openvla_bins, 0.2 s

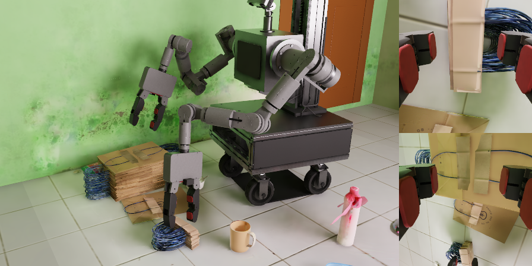R -286 -42 2061, -34 94 10, 76 20 61, 106. L -76 362 1666, -5 100 8, -74 2 -67, 106. Camera 994, 0 -94 -34

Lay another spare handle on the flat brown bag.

128 128 128 128 128 128 253 129 128 128 128 128 128 255
